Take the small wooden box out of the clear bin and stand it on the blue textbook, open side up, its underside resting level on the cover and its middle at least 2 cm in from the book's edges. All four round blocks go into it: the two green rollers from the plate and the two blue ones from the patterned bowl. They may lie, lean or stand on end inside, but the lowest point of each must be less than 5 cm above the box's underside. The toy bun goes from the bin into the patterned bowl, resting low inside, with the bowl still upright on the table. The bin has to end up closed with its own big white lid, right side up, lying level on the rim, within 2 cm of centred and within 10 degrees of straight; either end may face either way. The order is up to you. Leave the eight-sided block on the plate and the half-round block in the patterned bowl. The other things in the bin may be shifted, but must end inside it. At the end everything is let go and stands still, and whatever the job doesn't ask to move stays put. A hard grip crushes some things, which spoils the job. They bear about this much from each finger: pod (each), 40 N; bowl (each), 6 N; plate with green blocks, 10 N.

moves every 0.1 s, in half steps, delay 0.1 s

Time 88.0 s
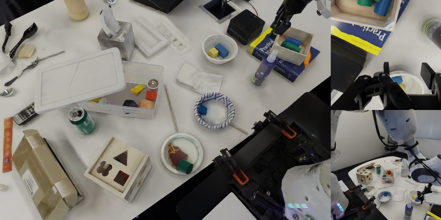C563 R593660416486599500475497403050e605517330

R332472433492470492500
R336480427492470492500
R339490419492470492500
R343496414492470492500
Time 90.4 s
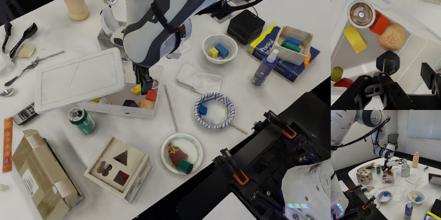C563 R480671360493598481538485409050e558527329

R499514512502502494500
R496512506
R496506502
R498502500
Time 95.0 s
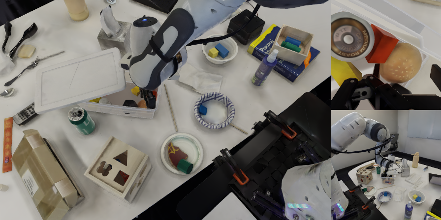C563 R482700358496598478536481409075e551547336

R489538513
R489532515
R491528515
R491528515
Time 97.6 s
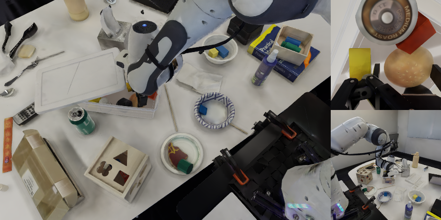C563 R472703367486598489533495406075e547553336

R508504492498508500500
R508504492498508500500
R508504492498508500500
R508504492498508500500
R508500492498508500500
R508496492498508500500
R510496493498508500512
R512496493498508500512
R512498493498508500510
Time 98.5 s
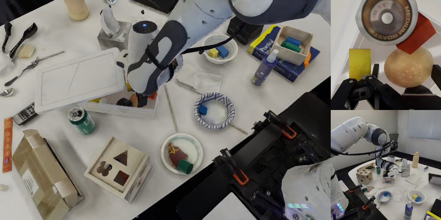C563 R473704368486598489533495406086e547554336

R510496491498508500500
R506496492498508502500
R506498492498506500500
R506502492498506500500
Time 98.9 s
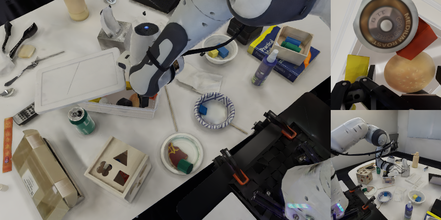C563 R473705368485598490532495405088e547555337

R504504492498506500500
R502500494498506500500
R500496494498506500500
R502496494498506500500
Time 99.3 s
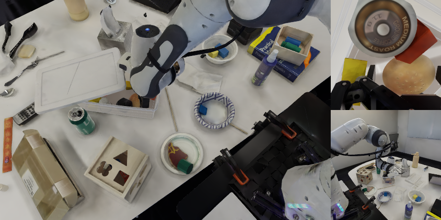C563 R474706367485598490532495405088e547555337

R502496494498506500500
R502496494498506500500
R502496494498506500500
R502496494498506500500
R502496494
R502496494
R504496494
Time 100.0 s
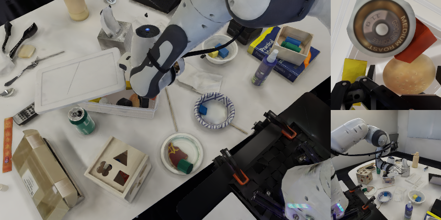C563 R474706367485598490530495405088e547555337

R504496496
R504496496
R504496496
R504496496
R504496496
R504496496
R504496496
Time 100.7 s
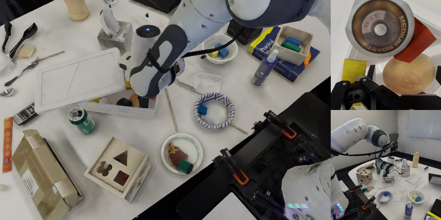C563 R474706367485598490529495405088e547555337

R502496498
R502496498
hold
R500496502
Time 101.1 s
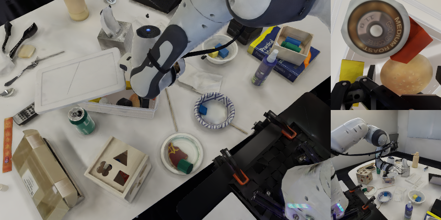C563 R474706366485598489529494405088e547555337

R498496502
R498496504
R498496504
R498496504500500500460
R498496502500500500460
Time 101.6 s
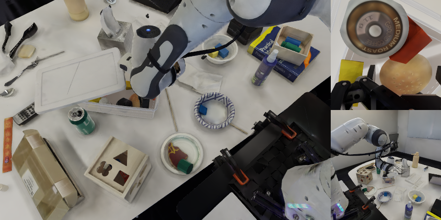C563 R474706366485598489529494405085e547555337

R500498502500500500460
R502504498498500500460
R502504498498500500460
R502504498498500500460
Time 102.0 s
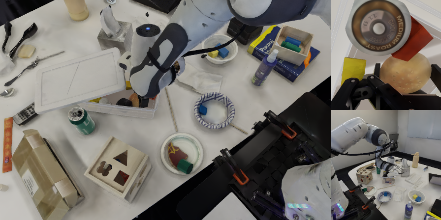C563 R474705367485598490529495405074e547554336

R504486498498502500460
R506468498498504500490
R510444499498506500490
R512422501500508500490
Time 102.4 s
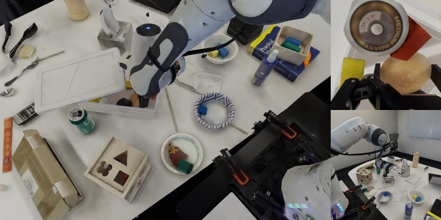C563 R474704367485598489528494404074e548552336

R520404503500510500490
R526394503500512500490
R532384500500510500490
R532376498500508500490
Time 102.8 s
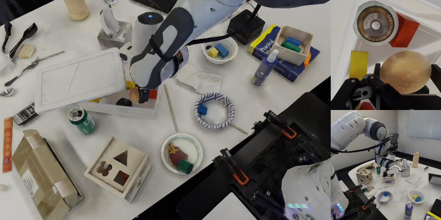C563 R476691368484598490523494403074e552542334

R534370494
R532366492
R547386485502506496490
R563406483500510494490
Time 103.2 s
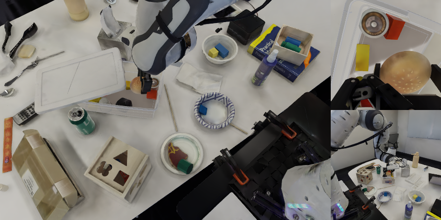C563 R480674368484598489521493402074e559529330

R599436473497520490490
R626456465497528488490
R652468460497536486490
R666470459497538484490
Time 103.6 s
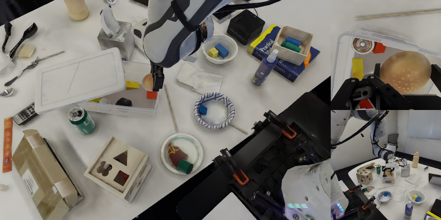C563 R497668362490599487508488401074e565518325

R668478461499540484490
R664486465501538486490
R656502467503536488490
R649514470503534490490
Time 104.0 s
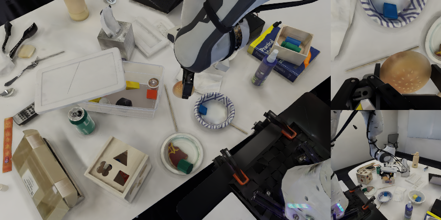C563 R524669355497599483487483402074e572511320

R637526475503530490490
R627534479504528492490
R598546489506522494490
R572558498506518496490
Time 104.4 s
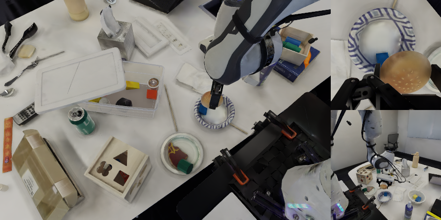C563 R547675348502598481471482406074e576510320

R534576508506510500490
R509590516506504502490
R491598523508500502490
R483602527508498502490
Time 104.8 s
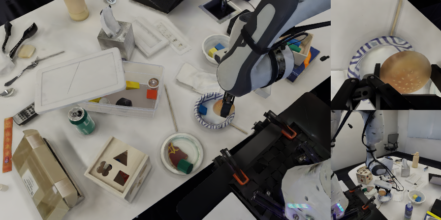C563 R554684345502598481466482408074e575516326

R478592533508498502490
R478580535508496502490
R478566537508496502490
R480556537508496502490
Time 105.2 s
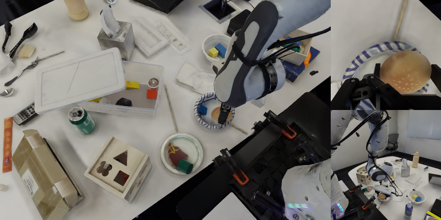C563 R554695344502598481465482408074e571524333

R480540535508496502490
R482528533508496502490
R482518533508496502514
R484514533508496502512
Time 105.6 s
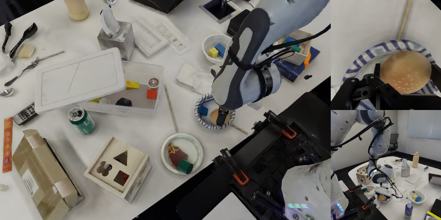C563 R553698345502598480465482408074e570528336

R484512531508496502512
R487510525506498502505
R491510515
R496506506
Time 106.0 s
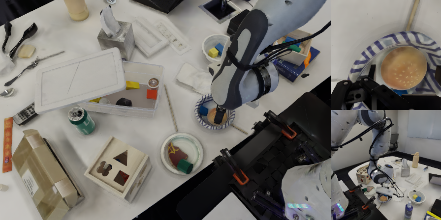C563 R551699349501599484467485407085e569530336

R500504502
hold
hold
hold
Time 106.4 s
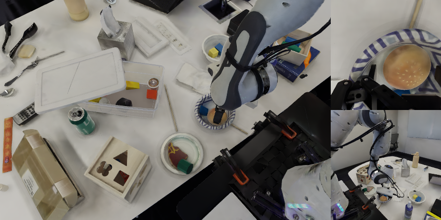C563 R551700349501599484466485407085e569530336

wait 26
R498478500
R498458500
R490424503502502500500
R484398505504506500500
R459372514512518499475
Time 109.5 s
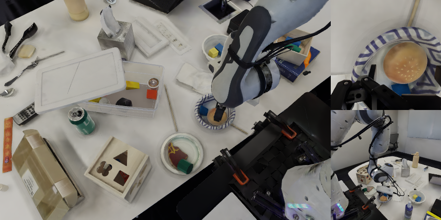C563 R550693350501599486466487407085e570524332

R437356521520530501475
R411360529510540505478
R391368528499548510487
R378394537475554521500
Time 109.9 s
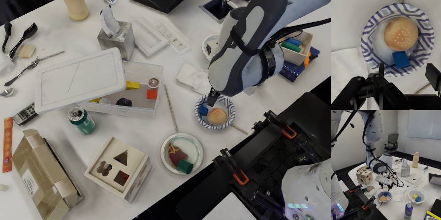C563 R539674355496600492450492414060e573511321

R371416551458558530500
R350436570444564543500
R328450587439566553500
R301472595443564561500
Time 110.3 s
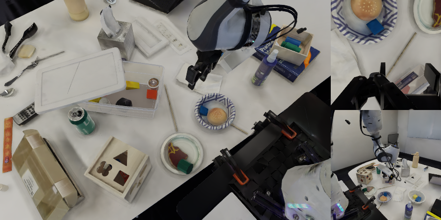C563 R521659362476594476428466439060e579509319

R281490598448562567500
R281510592459556564500
R289522590469550560500
R318526580477542551500
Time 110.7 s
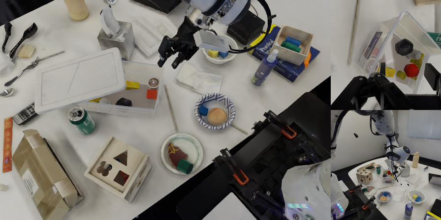C563 R494655374443576470429435472060e583519332

R344526575484538543500
R379524563490530533500
R407520553493524526500
R438518539497516518500
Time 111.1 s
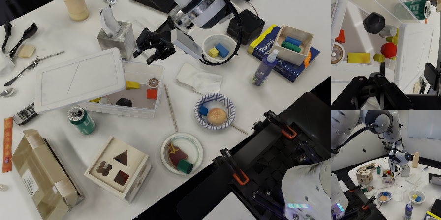C563 R476657381427564475437423486060e583531341

R459514528499512512500
R475514521498508508500
R481512517500506508500
R481512513500506506500
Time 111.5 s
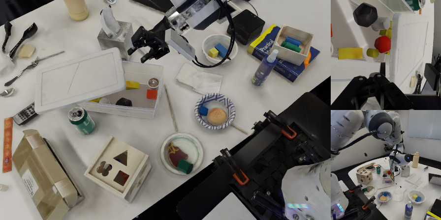C563 R473657383425562477439422488060e583535344

R483512511500506506500
R484514509500504504500
R488512507
R492508504
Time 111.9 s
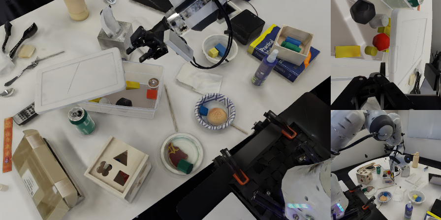C563 R472658384423560478441420490060e583537345

R496502502
hold
hold
hold
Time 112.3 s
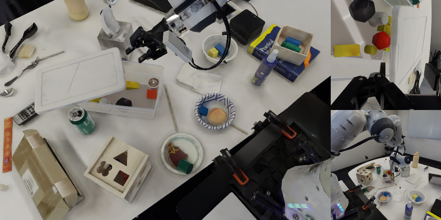C563 R471659385422559479441420490060e583538345

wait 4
R504498500
R504498500
R504500500
R504500498
R504500498
R504502498
R504500498
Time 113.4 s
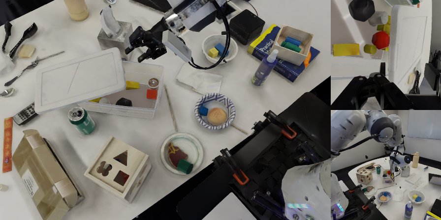C563 R471658385423560479441420489060e582538345

R504500496
R502500496
R502500496
R502500496
R487516491
R473530487
R455548484500500502500
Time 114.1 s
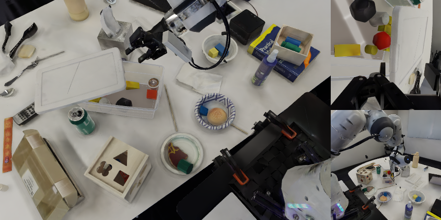C563 R470659384423560478441420489060e581539345

R441564485
R435568491
R436564501504502506500
R444556509504502506500
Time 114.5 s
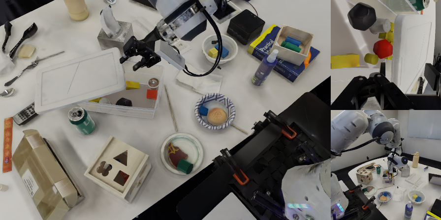C563 R464666378424561477439421489060e577543346

R451548515504502506500
R465534520504502506500
R475526521504502506500
R483520521504502506500
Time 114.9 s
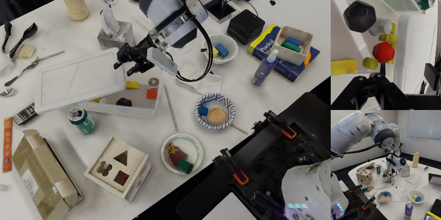C563 R459670378424561477440421489060e574547347

R487516521504502504500
R489516519504502504460
R489516517504502504460
R489516513502502504460
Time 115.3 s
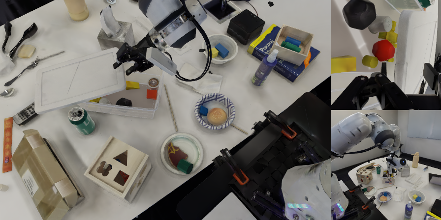C563 R459670379424561478440421488047e573549347

R490512507500502504460
R492504504500502502462
R494498502500502502471
R496494500500500500479
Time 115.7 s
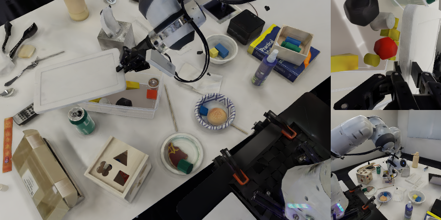C563 R457672380422559479441420489020e573551348

R502496500500500500480
R506500500500500498480
R508502500500500498481
R506502500
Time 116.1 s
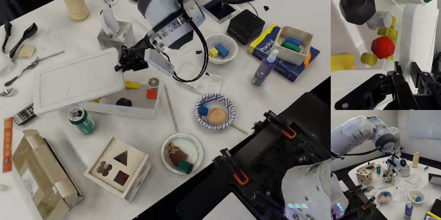C563 R457671380422560479441420489019e573551348

R506502500
R506502500
R506500500
R506500500
R506500500
R506500500
R506500498
R506500498
R506500498
R506500498
R506500498
R506500498
R506500498
R506500498
R504502498
R504502498
R502502498
hold
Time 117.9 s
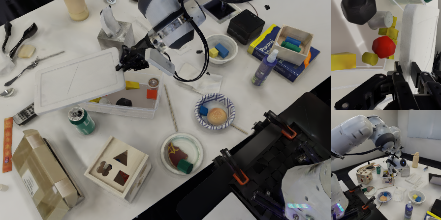C563 R458671380423560479441420489019e574551348

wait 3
R496482496499502510490
R492460496495504518490
R484432495494506528490
R474406495492508536490
R464388494494510536490
R456380492496510534483
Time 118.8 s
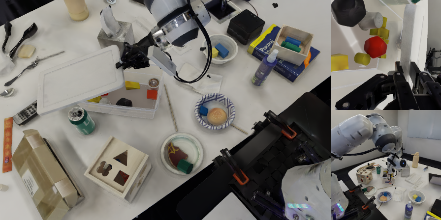C563 R458663380417552481448415494015e580550349

R471388486500512528485
R491398480503514522487
R532412470505520516488
R562414463505526514489
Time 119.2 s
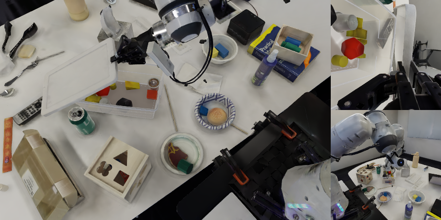C563 R457653376412545486454411498011e590547349

R584414459505530514489
R563422475505522514490
R561420479507524516490
R553422485507526516490
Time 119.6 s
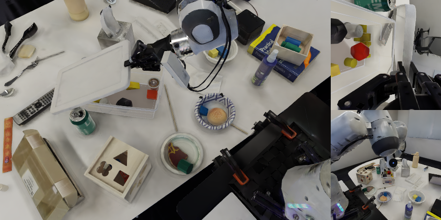C563 R472648367411546497454411502011e604544348

R555422483509528514490
R546424494509524514490
R536426508511522511490
R513434523511516509490
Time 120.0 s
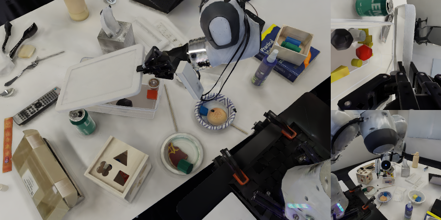C563 R482644360411544506456410507011e612538344

R496442532511512509490
R484446537511510509490
R478450539509510512490
R476452541509510512490
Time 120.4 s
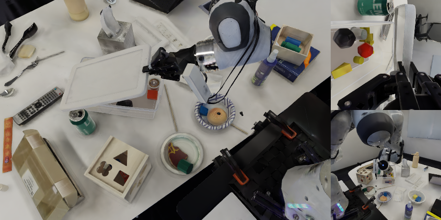C563 R484643358411545508455411506011e612532340

R474452541507508512490
R476456537509508510490
R480464531506506508490
R485476521504502506490
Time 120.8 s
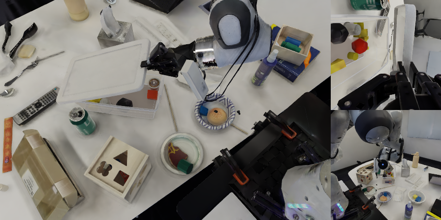C563 R482638362410542512459409506011e612530339

R491488511
R494498504
hold
R498504498
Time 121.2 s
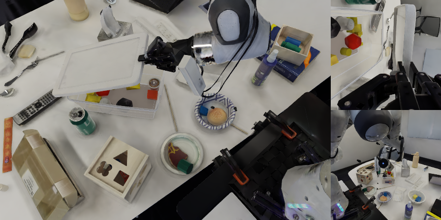C563 R481636364409541513460409505011e612529339

R500504498
R500504498
R498504498
R504512496498504500490
R510520493498508500490
R516530495498508500490
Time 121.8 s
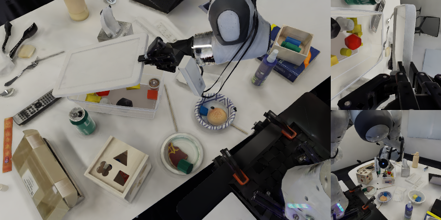C563 R482637364409540513460408506011e612530339

R518538491500506500490
R519550489
R519560487
R519570487502500496490
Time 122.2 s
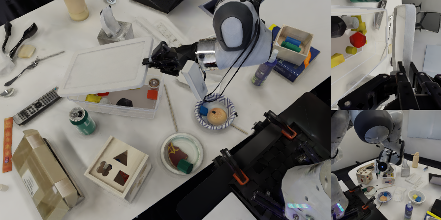C563 R485643364410540516461408508011e612532340

R519576485
R517578485502498492490
R515582487499496488490
R517588489497496482490
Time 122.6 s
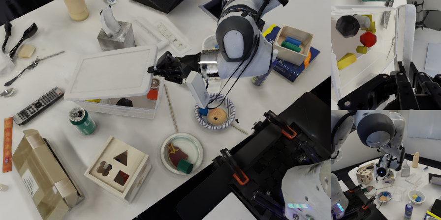C563 R488652363410540517461408507012e611535343

R520594491497496480490
R519588489497494480490
R521580489497494482490
R523566489497494486490
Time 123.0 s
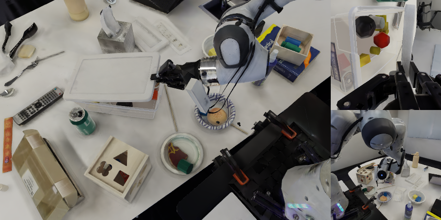C563 R490661363412545516456411508014e607538345

R523558489499494488490
R525552487497494490490
R525548485497494490490
R521540487497496490490
